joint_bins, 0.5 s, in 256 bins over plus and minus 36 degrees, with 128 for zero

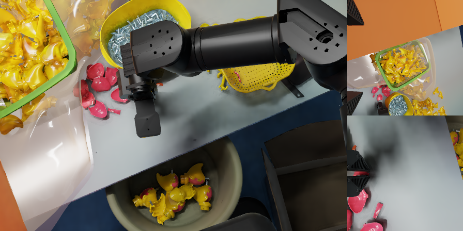R joints -90 -20 115 -84 9 -9 65, 463 -14 19, 12 -2 -99, 19 98 0, 8. L joints -25 138 12 -95 141 79 -3, 371 345 524, 52 -15 -84, -26 -97 2, 108. Camera 150 16 1026, 23 -8 -97, -34 -94 0

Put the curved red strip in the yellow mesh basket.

98 87 118 111 97 85 154 0 128 128 128 128 128 128 128 255
